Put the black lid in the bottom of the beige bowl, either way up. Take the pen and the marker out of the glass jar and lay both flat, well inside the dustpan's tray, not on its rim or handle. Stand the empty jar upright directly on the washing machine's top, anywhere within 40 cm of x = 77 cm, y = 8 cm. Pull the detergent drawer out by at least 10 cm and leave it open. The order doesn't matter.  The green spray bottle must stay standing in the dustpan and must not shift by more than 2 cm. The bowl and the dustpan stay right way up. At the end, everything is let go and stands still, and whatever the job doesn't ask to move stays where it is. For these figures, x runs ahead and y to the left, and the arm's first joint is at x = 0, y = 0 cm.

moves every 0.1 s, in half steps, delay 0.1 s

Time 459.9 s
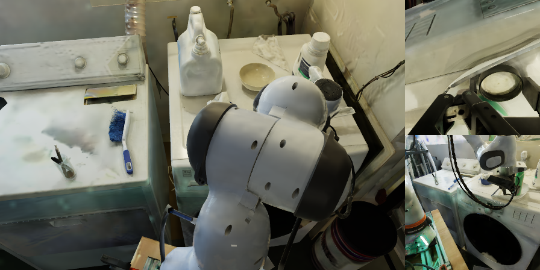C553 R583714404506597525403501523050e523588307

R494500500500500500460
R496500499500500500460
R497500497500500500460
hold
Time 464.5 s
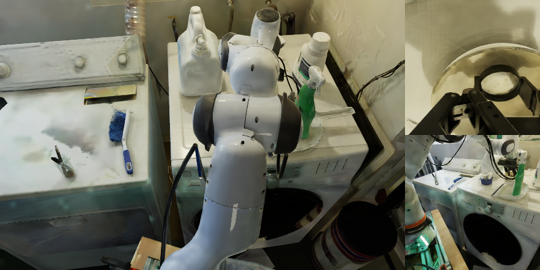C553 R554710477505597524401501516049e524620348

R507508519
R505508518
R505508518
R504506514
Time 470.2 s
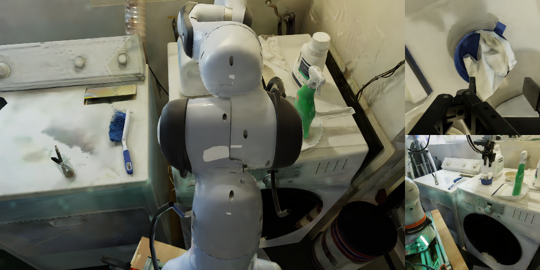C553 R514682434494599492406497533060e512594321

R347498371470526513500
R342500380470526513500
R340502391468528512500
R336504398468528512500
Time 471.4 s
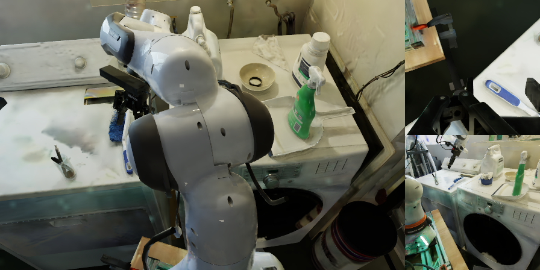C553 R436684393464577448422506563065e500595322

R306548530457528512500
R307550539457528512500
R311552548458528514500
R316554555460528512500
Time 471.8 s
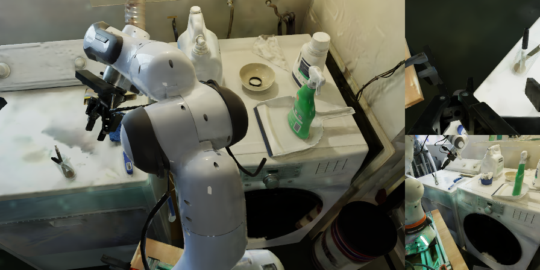C553 R412690393455565439428514568065e494605334

R350546556467524510500
R381536552474520509500
R425520545483514504500
R455506538489512503500
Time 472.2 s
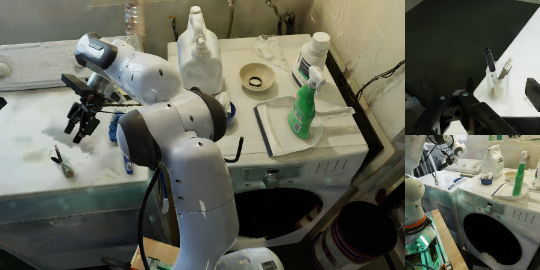C553 R393697396447554434433521571065e488619344

R475496528493510502500
R483492522493508502500
R487494515494508500500
R488496513493508499500
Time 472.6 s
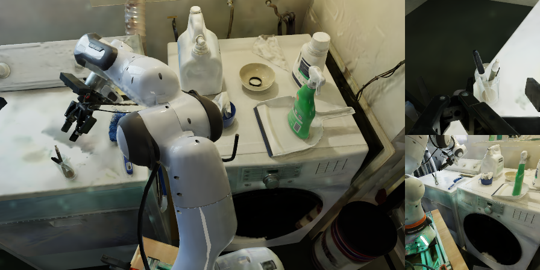C553 R390698399445552435434521572065e486623347

R489500512494506500500
R492502509496504502500
R497502506
hold
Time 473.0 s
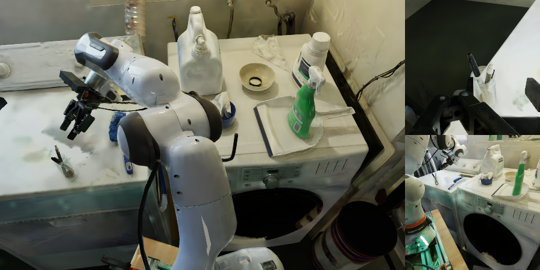C553 R388697400443551435436523573065e486625348

hold
hold
R500498497
R500498497
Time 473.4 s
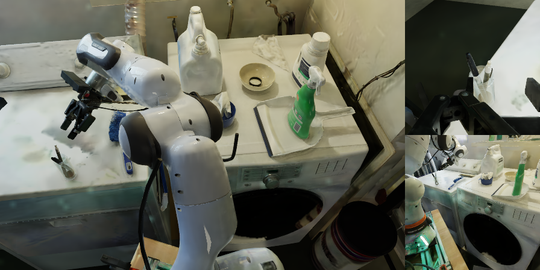C553 R388697401443550435436523574065e486625348

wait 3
R492512485501490501492
R483524471503482503492
R468542455505472507484
R457560446507466507490
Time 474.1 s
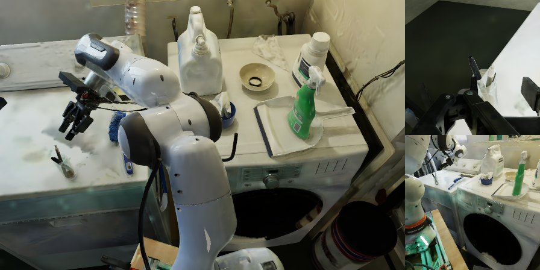C553 R386698397445549432433523570055e485627349

R460564448507472507491
R466558456507480504500
R480542474507488504500
R492530490509492502500
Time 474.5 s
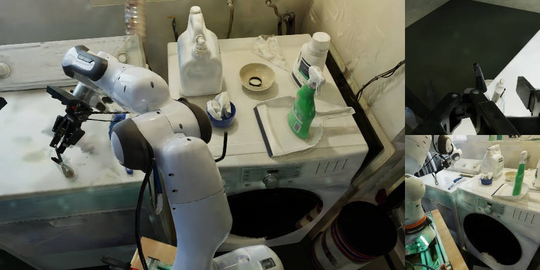C553 R380705388452547426425522563046e481631349

R499520501509494502500
R502518507509496502500
R502518507509496502500
R502518507509496502500
R502518507509496502460
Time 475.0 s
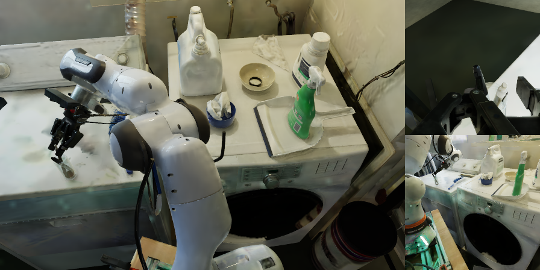C553 R380705388452548426424521562046e480631349

R500516506507498501460
R499512504504498501460
R499506501503500500467
R499502499501500501477
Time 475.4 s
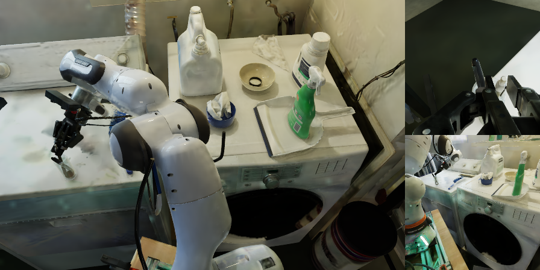C553 R380707389453550427424518562013e480632349

R499500499500500500487
R500500500500500500490
R501500499500500500490
R500500500500500500490
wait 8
R500480503
R502462507
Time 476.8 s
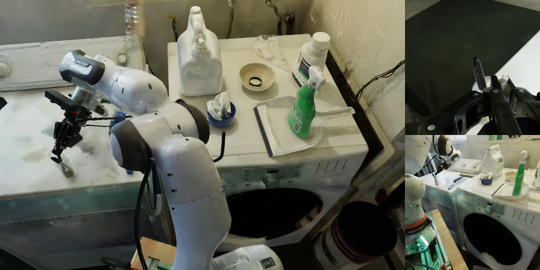C553 R380707389453550427423518562010e480632349

R502406518
R506354527
R512314532
R517294534
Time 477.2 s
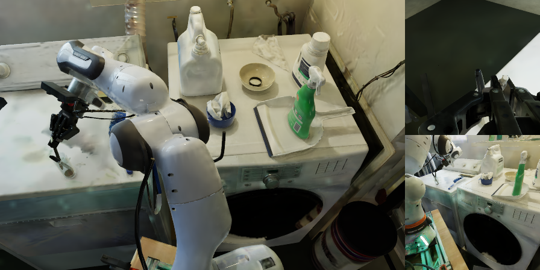C553 R379693393452550428423515562010e480630349

R558312531508496491490
R596336525518492489490
R642378515529488486490
R673404508536486484490
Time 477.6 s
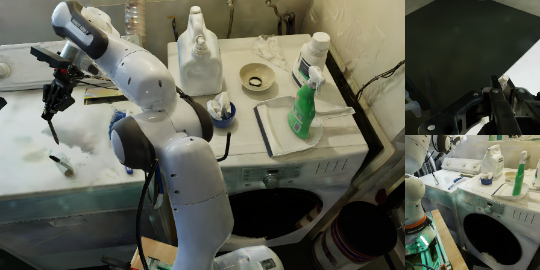C553 R386670398455555430422512561010e483626347

R695426498543484482490
R708438487544482481490
R716448478546480482490
R719452471546480482490
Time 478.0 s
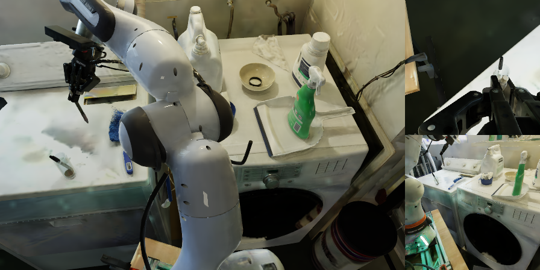C553 R411658403464573442418504557010e492611339

R719460468546480482490
R717468471547480483490
R714478471549480485490
R714486471550480486490
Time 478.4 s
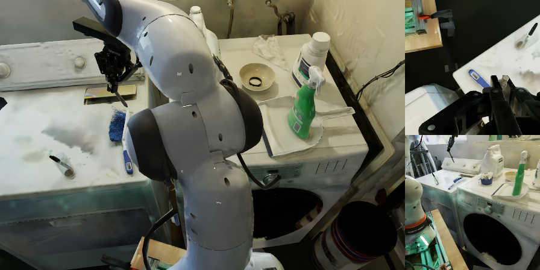C553 R441651405476588459412499548010e500596323

R712494470550480486490
R711502469550480489490
R709514467550480489490
R709524467550480489490
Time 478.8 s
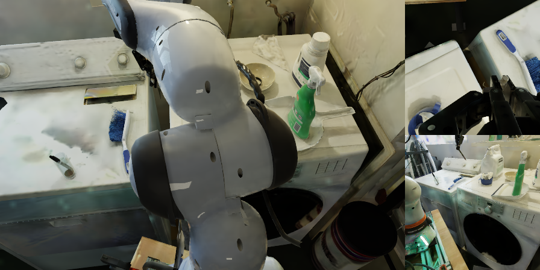C553 R476648407487598484407493536010e507586300

R705542466550480486490
R699554467550480486490
R691570467549480487490
R685580467548480489490
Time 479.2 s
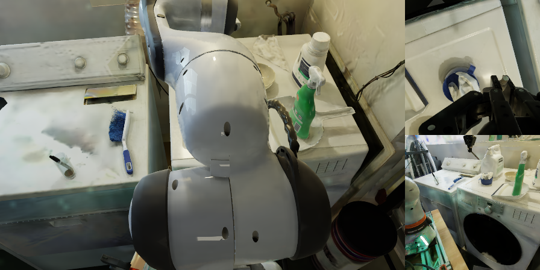C553 R506653408494599509404492525010e510584282

R678592469546480488490
R671600471546482488490
R661610473545482489490
R656614473542482489490
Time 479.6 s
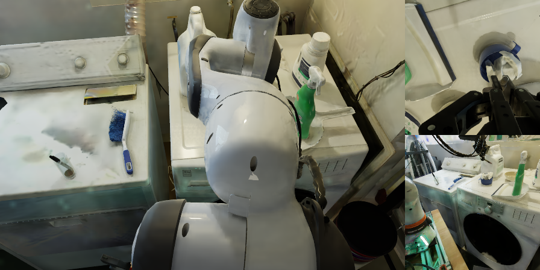C553 R534667408499595532401494514010e513584273

R649620478541482491490
R642622482542482492490
R628624492538484494490
R589596494525490496490
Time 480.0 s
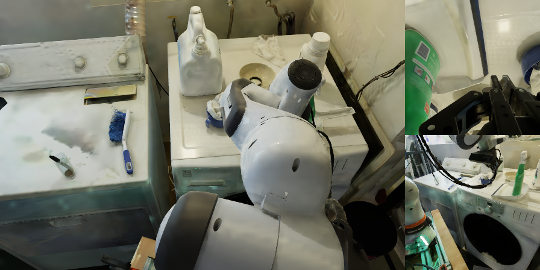C553 R557684407499585552400497504010e520584273

R572580500518492495490
R555562504515494495490
R554564508514496496490
R547560505510498498490
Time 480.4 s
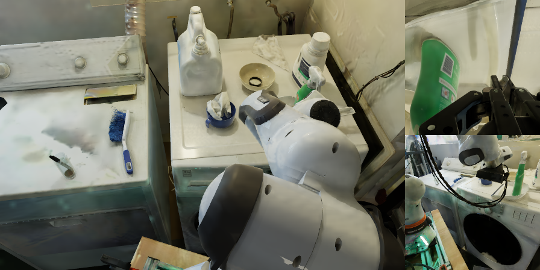C553 R567696406500581559400499500010e530586280

R550564507508498500490
R540556509506498500490
R535560509506498503490
R529562510504498504490
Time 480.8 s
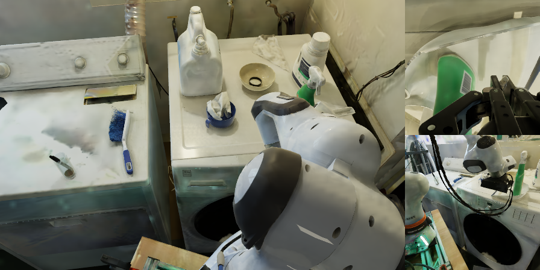C553 R575705407501580560400503499010e540589286

R519552509506500505490
R512538508506500505490
R505522507506500505490
R502512507506500505490
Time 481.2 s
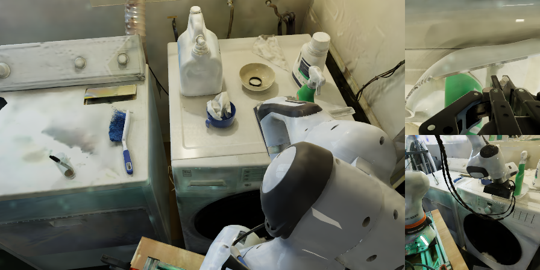C553 R577711407501580561400503499010e547592288

R502508504504500504490
R502506504504500504490
R503506503
R503506503
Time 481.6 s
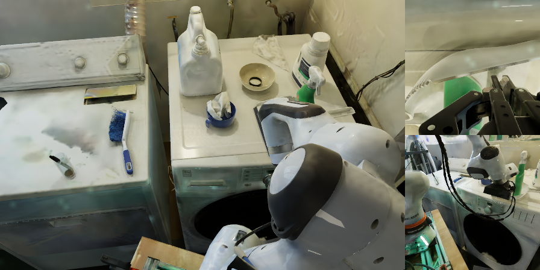C553 R577711408501579561400502499010e549593288

R503504503
hold
hold
hold
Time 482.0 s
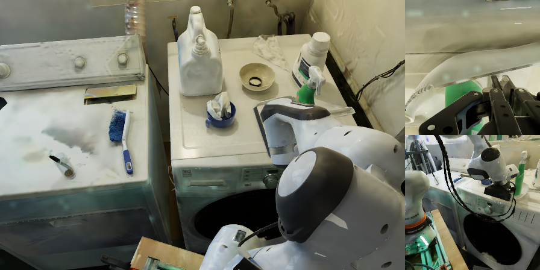C553 R578712408499578562400500498010e551594287

hold
hold
hold
hold
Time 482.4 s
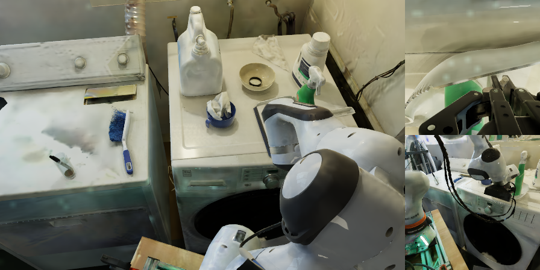C553 R577712408499578563400500499010e552595287

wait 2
R500500497499500499514
R500500497499500499514
R500500497499500499514
R500500497499500499505
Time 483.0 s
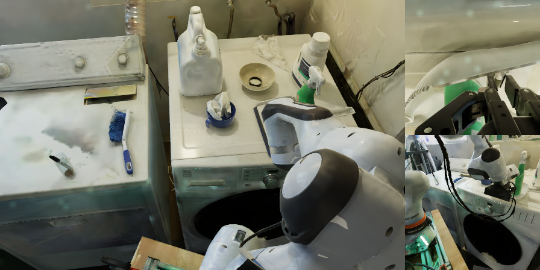C553 R577712408499578563400500499024e552595287

hold
hold
hold
hold
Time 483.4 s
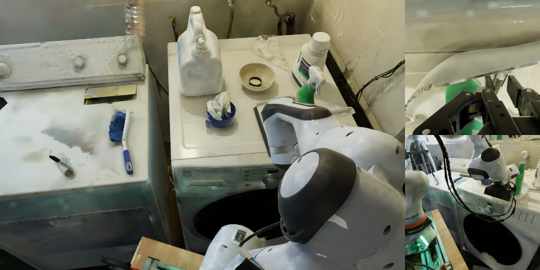C553 R578712408500578563400501499024e552594287

hold
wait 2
R495478493
R492454490
R484426485497502503500
